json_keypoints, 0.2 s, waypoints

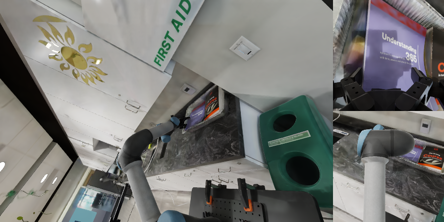R 730 364 276, 45 -43 -78, 12 -84 53, 85. Camera 59 -550 767, 57 79 -22, 24 -42 -88
{"arm": {"points": [676.1, 415.5, 370.4, 723.4, 407.4, 248.5, 736.1, 319.6, 304.4]}}

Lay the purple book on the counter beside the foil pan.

{"arm": {"points": [675.3, 438.1, 372.6, 724.9, 398.0, 258.2, 741.2, 330.7, 337.1]}}
